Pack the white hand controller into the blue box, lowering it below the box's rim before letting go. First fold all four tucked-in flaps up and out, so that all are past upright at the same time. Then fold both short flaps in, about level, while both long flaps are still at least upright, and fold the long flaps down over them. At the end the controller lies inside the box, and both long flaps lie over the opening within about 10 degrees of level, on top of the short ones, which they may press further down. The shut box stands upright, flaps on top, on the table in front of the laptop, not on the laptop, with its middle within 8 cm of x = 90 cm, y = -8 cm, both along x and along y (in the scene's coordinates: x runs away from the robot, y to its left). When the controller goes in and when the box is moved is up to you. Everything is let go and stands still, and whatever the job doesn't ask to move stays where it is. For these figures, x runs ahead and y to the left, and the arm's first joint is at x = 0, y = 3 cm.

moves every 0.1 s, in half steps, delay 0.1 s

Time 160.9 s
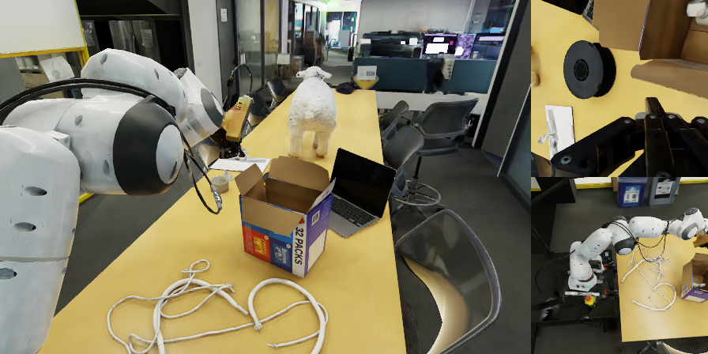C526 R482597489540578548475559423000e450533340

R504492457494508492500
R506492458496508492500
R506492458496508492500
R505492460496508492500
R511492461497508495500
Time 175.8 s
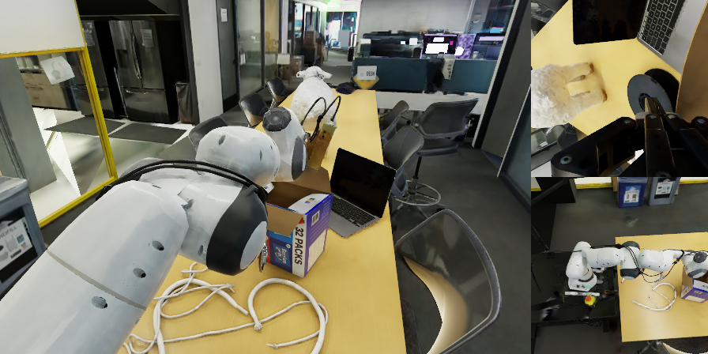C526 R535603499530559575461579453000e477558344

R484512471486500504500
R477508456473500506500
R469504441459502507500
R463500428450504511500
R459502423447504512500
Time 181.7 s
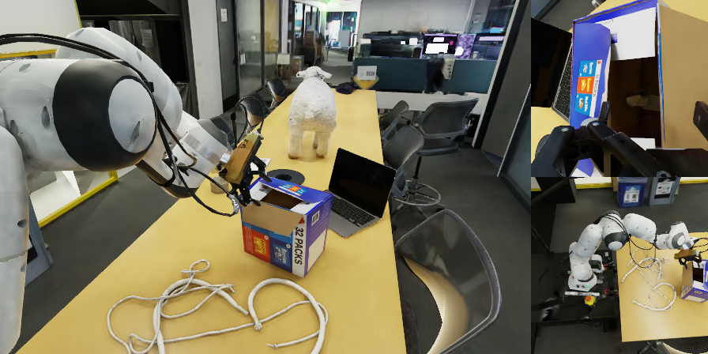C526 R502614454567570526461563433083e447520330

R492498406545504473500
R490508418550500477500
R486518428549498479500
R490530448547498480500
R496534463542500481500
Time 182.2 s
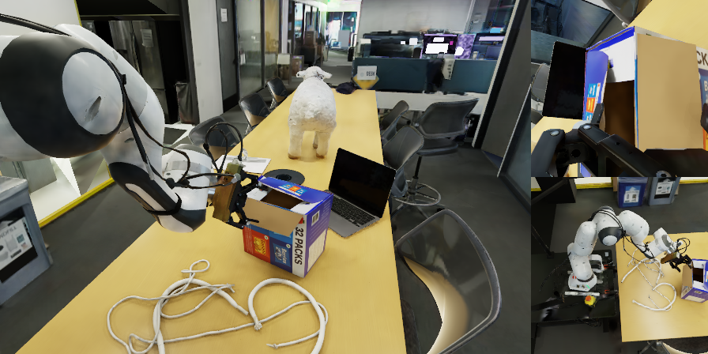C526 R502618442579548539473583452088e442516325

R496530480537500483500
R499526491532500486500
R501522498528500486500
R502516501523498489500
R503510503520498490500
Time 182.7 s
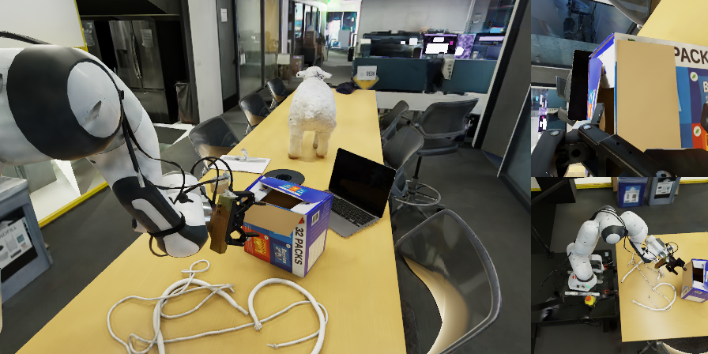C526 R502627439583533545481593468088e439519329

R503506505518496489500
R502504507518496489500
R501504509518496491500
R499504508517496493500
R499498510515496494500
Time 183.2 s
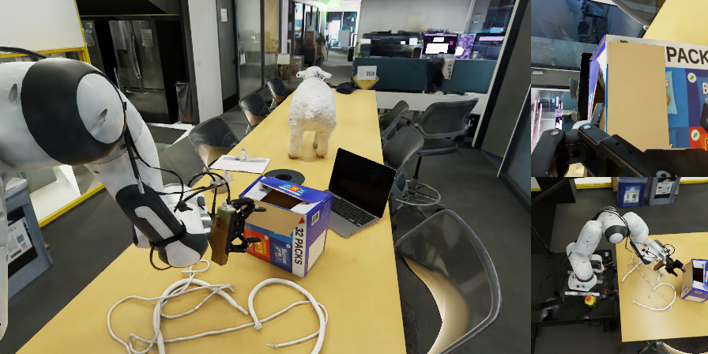C526 R502630439584527546484595473088e438522332

R499492510512496496500
R499488510512496496500
R499486510510494497500
R499486510510494497500
R499488510510494497500
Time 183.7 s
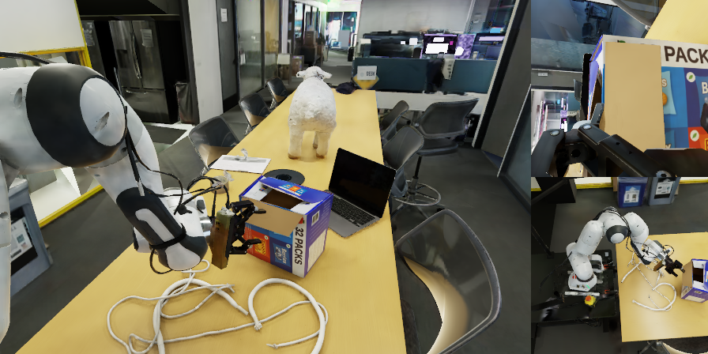C526 R502631439585525547485596476088e438523333

R498490506507496498500
R497494501
hold
hold
R499500496
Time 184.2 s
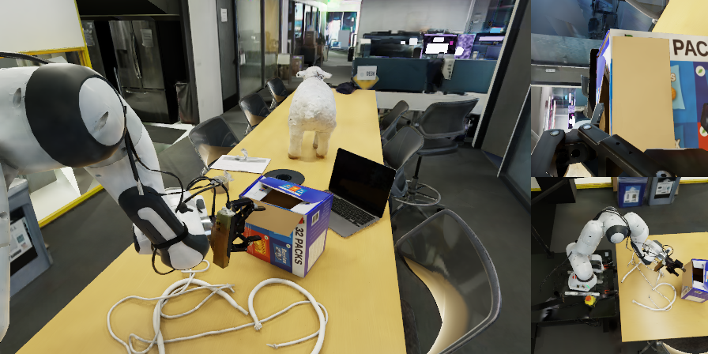C526 R502629441584522550487597479088e437523333

R502502494
R502502494
R500502494
R499500496
hold
hold
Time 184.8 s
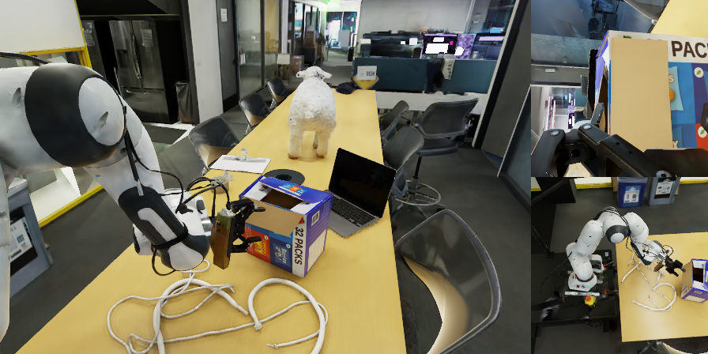C526 R502629440584522549487597479088e438524334

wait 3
R508500513
R516504527
R524506542
R532512555
R536520563
R538528568
R529528556
R521526543495498503500
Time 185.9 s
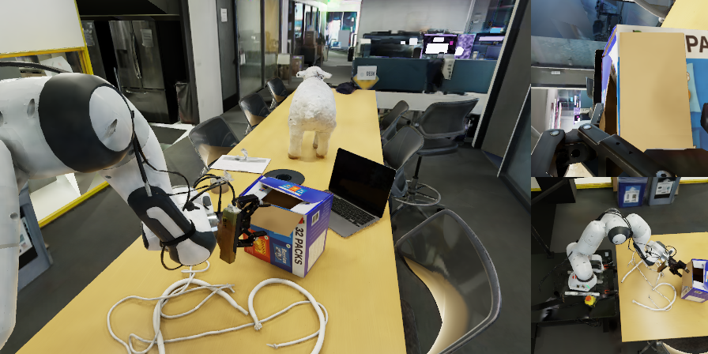C526 R506629446585520549488597481088e438526336

R513522532493498502500
R506518525493498502500
R507508523492498504500
R507500523492498504500
R508492520494498504500
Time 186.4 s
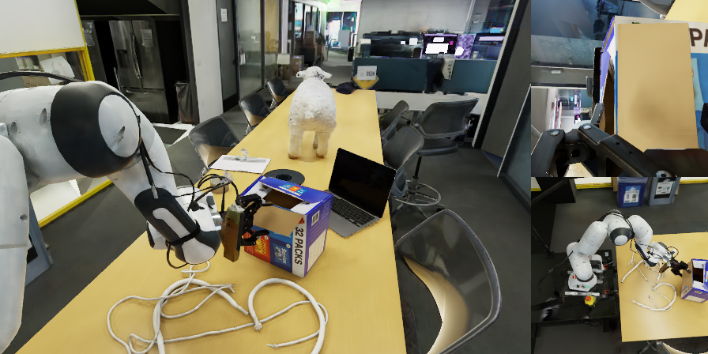C526 R508630449585520549488597481088e439529338

R509486516
R503480505494498506500
R497474495491498508500
R494464487489498509500
R492458480486498510500
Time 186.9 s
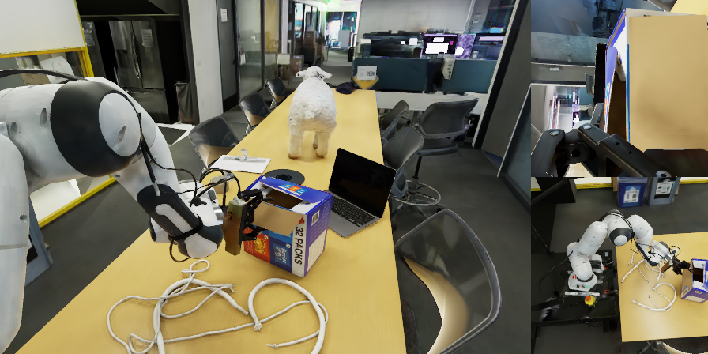C526 R508627451584521550488597480088e440528337

R494454475486498510500
R495452471485500512500
R496452473485500512500
R498452476485500512500
R500454481485500512500
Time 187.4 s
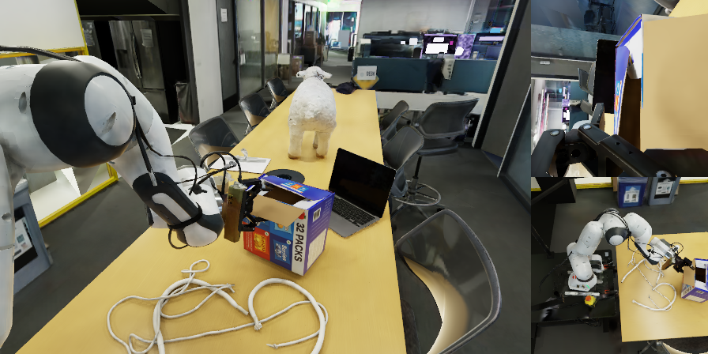C526 R507619451582526551486596474088e441522332

R503454484485500514500
R503468484488500511500
R501482484490502509500
R495502477494502506500
R489520471494502506500
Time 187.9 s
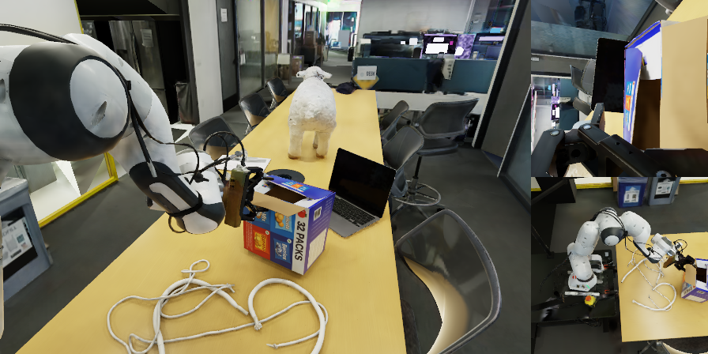C526 R507611451580531551483594470088e442518327

R484528467494502506500
R481524468496502505500
R480518472498502506500
R484508478
R486504480
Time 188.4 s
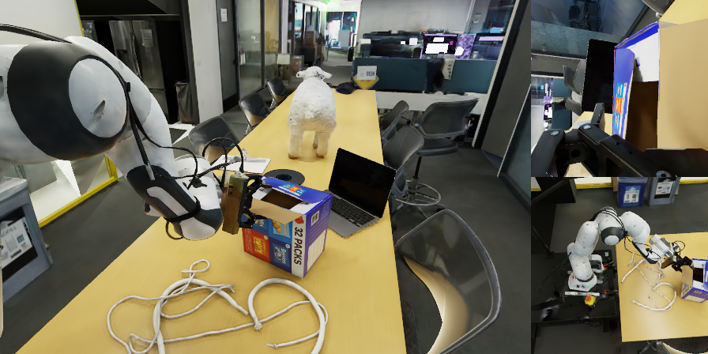C526 R506616447580533550482593467088e442518327

R484504478
R482506477
R483508475
R486504478
R489498482
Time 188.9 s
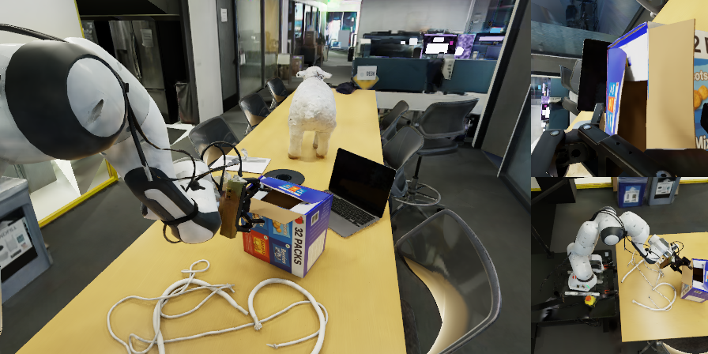C526 R505618445580535550481592466088e442517327

R490494486504502501460
R491490489504502501460
R493492489502502501460
R496494492502502501460
R499498496500502500460
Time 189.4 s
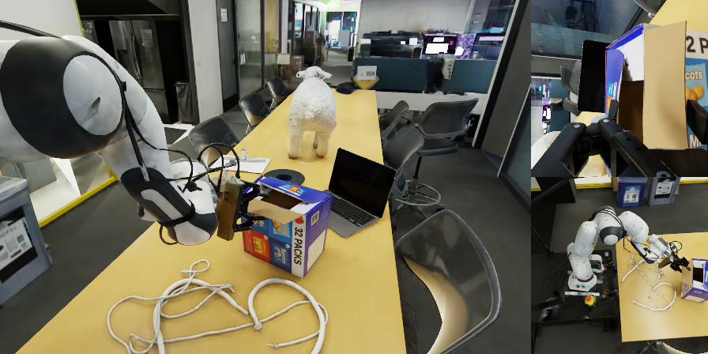C526 R503618444580535550480592467061e442517326

R501500498500500500460
R503502499500500500460
R504502501500500500465
R504500501500500500475
R503500503500500500484
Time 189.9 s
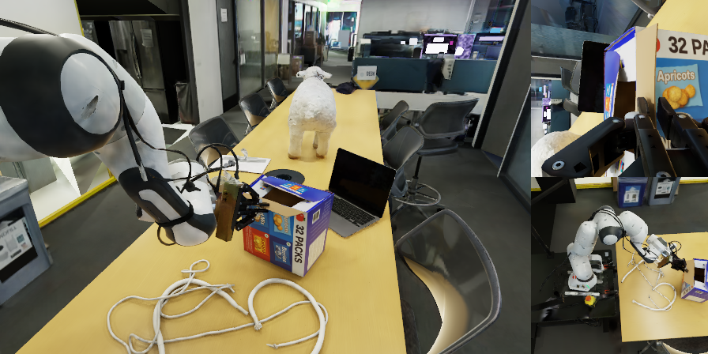C526 R503618443580534550480593468011e442516325

R503500503500500500494
R501506503
R501506503
R501506503
R501506503
R501506503
R501506503
R501506503
R501506503
R501506503
R501506503
R501506503
R501506503
R501506503
R501506503
R501506503
R505500504487496508496
R509496505476494515496
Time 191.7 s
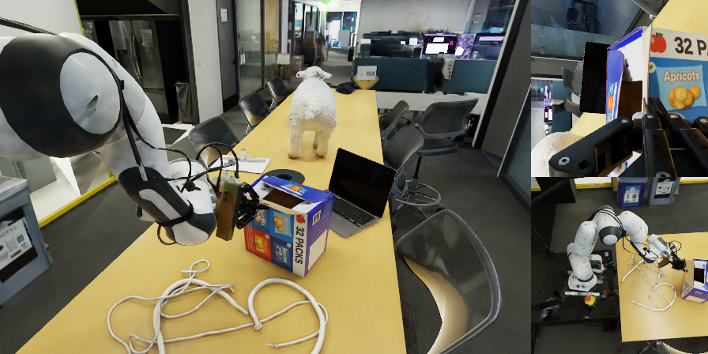C526 R503617443580534550481592467004e442516325

R513490506466492520496
R513488504460492524496
R510490501458492526496
R508490501458490526496
R508492503458490524496
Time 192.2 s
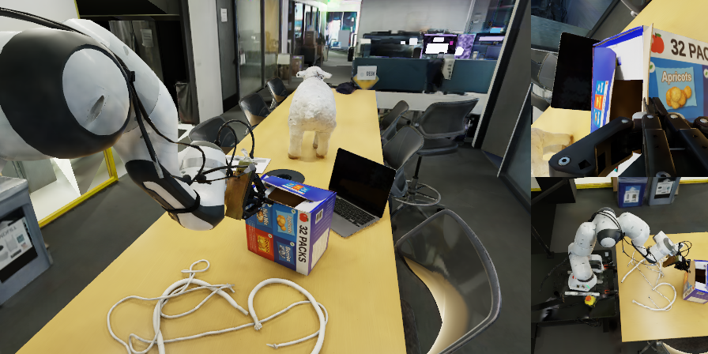C526 R507615446573552544472582450004e446515323

R505494504456488523496
R505494504456488523496
R504496506456488523496
R505498510455488521496
R504498512454488518496
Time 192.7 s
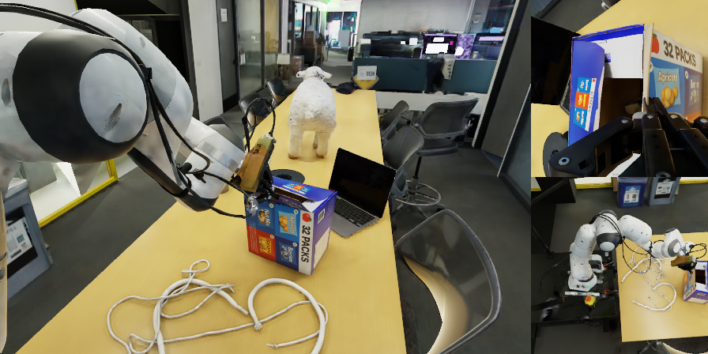C526 R510612447561573531465560428004e451515323

R502500518454488518496
R502502520452488517496
R501502522450488517496
R501504522449486519496
R501506523449486519496
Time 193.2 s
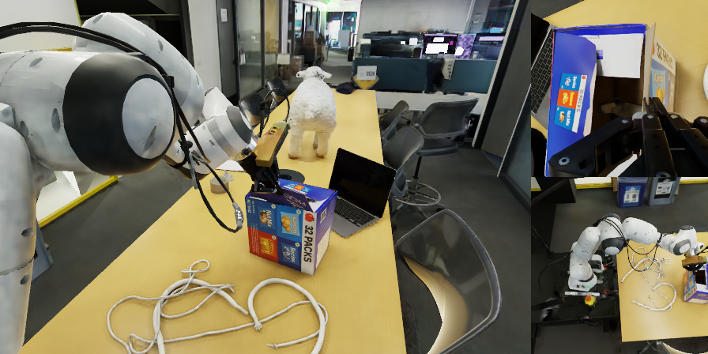C526 R513610449552584516464539415004e455520327

R501506523449486519496
R500508525447486518496
R497510527447486520496
R492512523461488516496
R485512518475492513496
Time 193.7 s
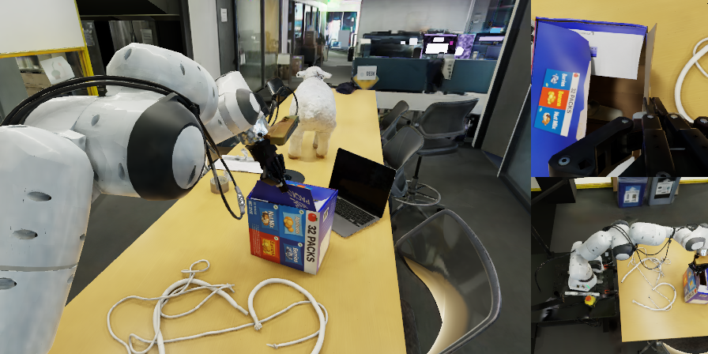C526 R517609452544589495467511406004e459532338

R480514514484494509496
R473514510489494507496
R470514507491494508496
R471514505494494506496
R469514504494494506537
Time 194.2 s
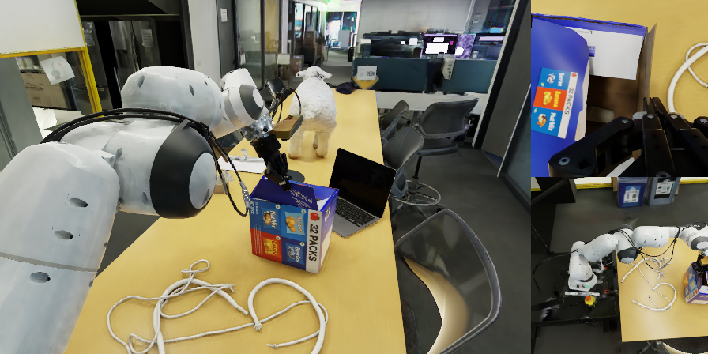C526 R518609453543590490468504405004e460541344

R469514504496496507537
R469512504496496505535
R473498506497496503525
R477484505499496502516
R485478501499498502506
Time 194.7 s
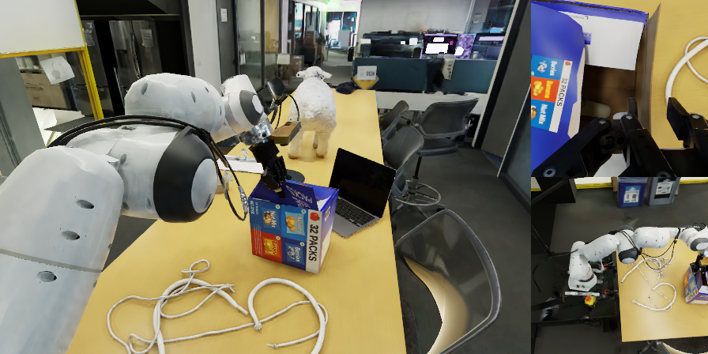C526 R516613454541591489469502405037e460544345

R494482494
R501488490
R506494489
R505498491
R503500492
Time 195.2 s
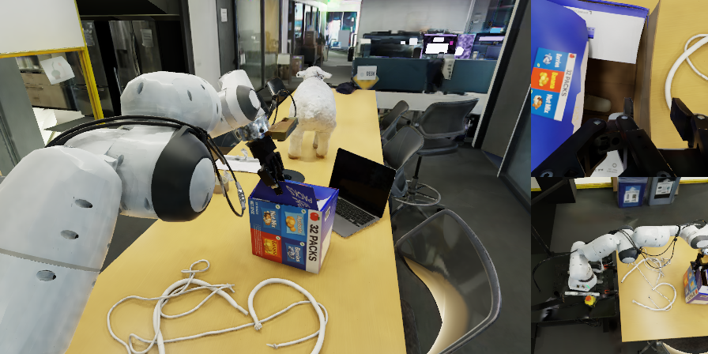C526 R514611455540591489470501405041e459544345

R502500494
R499500496
R497490514505500497500
R498482531512500496500
R500484544527498503500
R504488556539498509500
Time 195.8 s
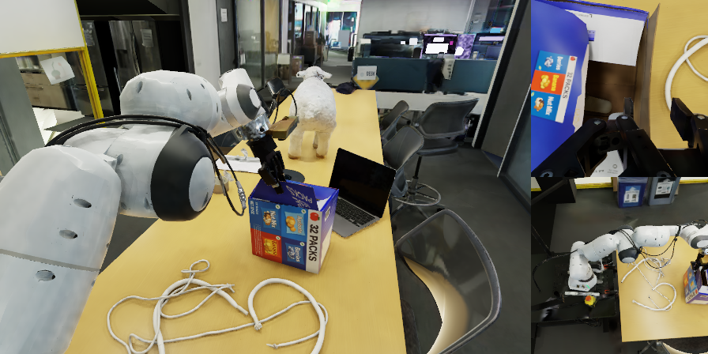C526 R514609455540591490470503405041e460543345

R507500555547498516500
R508510545550498521500
R503520541548496527500
R495524539544494532500
R490530537538490532500
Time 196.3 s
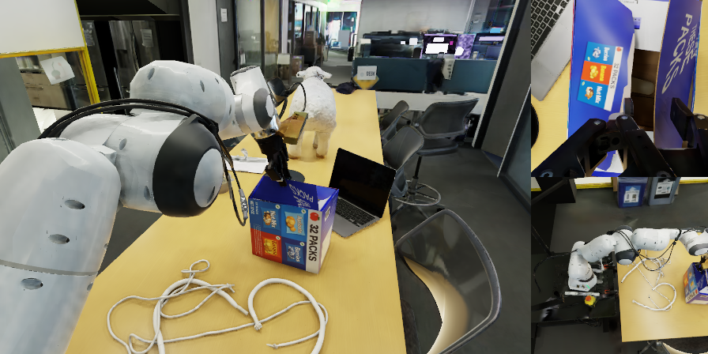C526 R517609466531594516471525408041e464538340

R488532536532488530500
R487530533528488524500
R486528529522490516500
R485528526516492508500
R485528525514494503500
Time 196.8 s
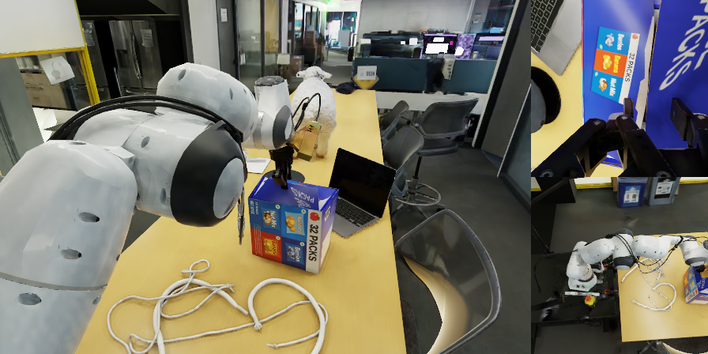C526 R518613470515593533471536411041e470536337

R487528525512496502500
R490528524512498502500
R494528523513498500500
R495524521510498501500
R494520517510498501500
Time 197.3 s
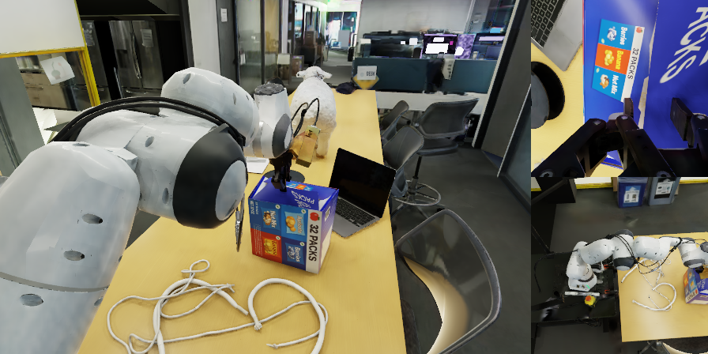C526 R517616472515592536472539412041e471537337

R495514515508498501500
R496510513508498501500
R496510513506498502500
R496508513506498502500
R496508511
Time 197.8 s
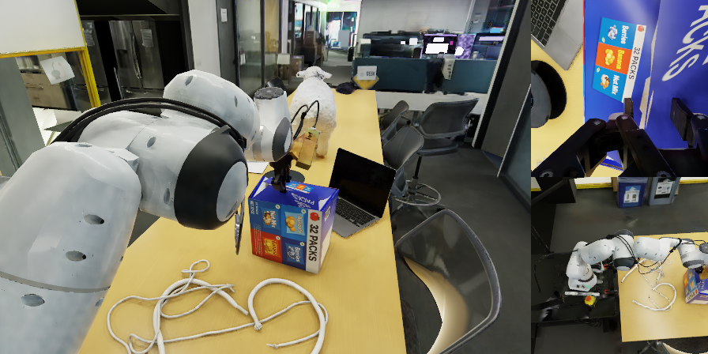C526 R517617473515591538472541413041e471537337

R497508509
R498506506
hold
hold
hold
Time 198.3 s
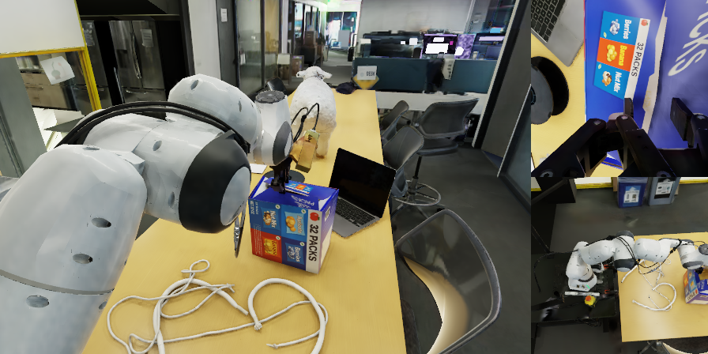C526 R516619474514591540472542413041e472538337

hold
R503498499
R503498499
R503498499
R503498499
R503498499
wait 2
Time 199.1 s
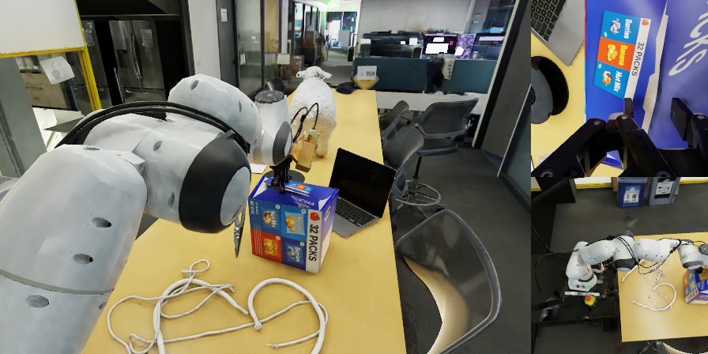C526 R517619474514591540473542413041e472538337

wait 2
R500464475500502500540
R500430449500502500540
R498398425499502502540
R492382404499502502536
R485380389497502503526
